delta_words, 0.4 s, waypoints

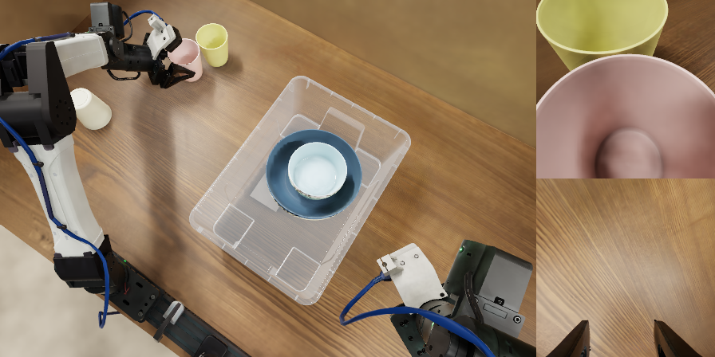R 224 552 -26, 23 97 11, 87 -25 43, 40. L -220 707 540, 76 57 33, 39 0 -92, 70. Camera 755, -2 95 32, 100 2 0

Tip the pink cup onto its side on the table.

R right 0 open 1 L left 10 up 30 near 34 tipnear 4 ccw 1 tipleft 8 close 41
